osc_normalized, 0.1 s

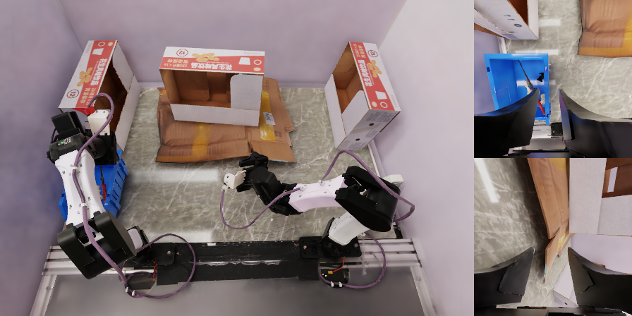R 283 -58 97, 83 40 -38, 45 -10 89, 67. L 267 396 184, 59 -4 -81, -5 -100 1, 40. Camera -191 45 943, 50 -6 -86, -5 -100 4

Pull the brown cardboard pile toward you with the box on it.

[0.011, 0.035, -0.017, -0.044, -0.023, 0.027, -0.58, 0.000, 0.000, 0.000, 0.000, 0.000, 0.000, 0.03]
